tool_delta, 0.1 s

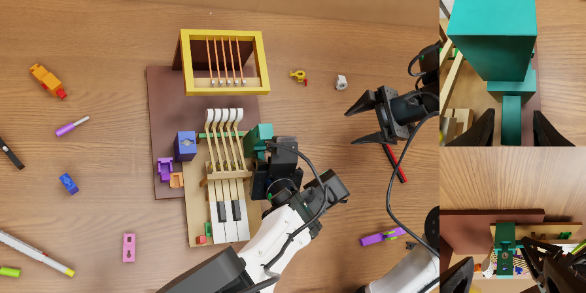R 441 671 265, -49 87 -7, 12 -1 -99, 60. L 275 771 205, -8 71 70, 99 0 11, 31. Camera 860, 22 93 28, 97 -23 0

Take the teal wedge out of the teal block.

R500500500500500500501 L501498500501500500469
